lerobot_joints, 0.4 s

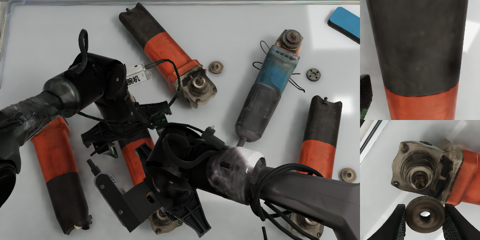R joints 65 105 -81 1 67 -62, 152 26 149, -3 6 -100, 80 60 1, 30. L joints -30 111 -70 -13 56 -43, 281 92 71, -15 -16 -97, 35 -93 10, 86. Camera 3 2 886, 37 1 -93, -1 -100 -1
{"right_j1.pos": 65.4, "right_j2.pos": 104.9, "right_j3.pos": -80.5, "right_j4.pos": 0.8, "right_j5.pos": 67.2, "right_j6.pos": -62.5, "right_grip.pos": 29, "left_j1.pos": -30.2, "left_j2.pos": 111.1, "left_j3.pos": -70.2, "left_j4.pos": -13.0, "left_j5.pos": 55.7, "left_j6.pos": -43.5, "left_grip.pos": 86}

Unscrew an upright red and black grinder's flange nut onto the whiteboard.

{"right_j1.pos": 57.9, "right_j2.pos": 105.6, "right_j3.pos": -74.5, "right_j4.pos": 1.0, "right_j5.pos": 60.9, "right_j6.pos": -68.6, "right_grip.pos": 0, "left_j1.pos": -28.8, "left_j2.pos": 104.9, "left_j3.pos": -70.9, "left_j4.pos": -2.3, "left_j5.pos": 65.0, "left_j6.pos": -49.8, "left_grip.pos": 87}
